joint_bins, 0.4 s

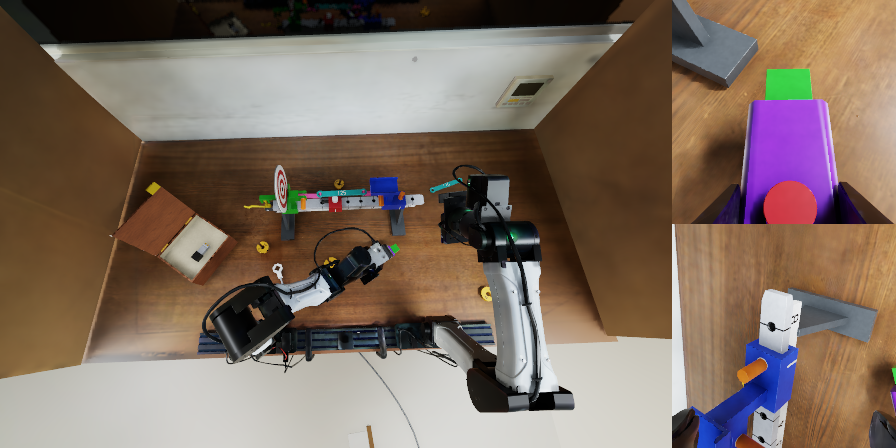R joints 0 69 80 -69 0 86, 291 -249 291, 54 0 -84, -84 -10 -53, 69. L joints -56 99 39 23 3 4, 231 -110 73, 40 -69 -60, -86 -50 -1, 38. Camera 40 22 909, 35 0 -94, -3 -100 -1

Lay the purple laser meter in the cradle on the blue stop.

128 128 128 128 128 128 191 138 104 207 7 134 142 71
